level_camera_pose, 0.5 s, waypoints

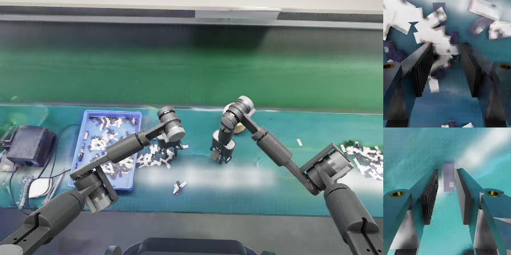R 122 1173 453, 0 100 0, -72 0 69, 20. L -78 1177 479, -1 100 0, 98 1 19, 31. Camera 1193, 1 89 45, 100 -1 0
R531793363500600500428500569020 L481794370499600500598501519031

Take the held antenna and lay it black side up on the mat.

R531787363499600501428499569021 L480789370499600500598501520000
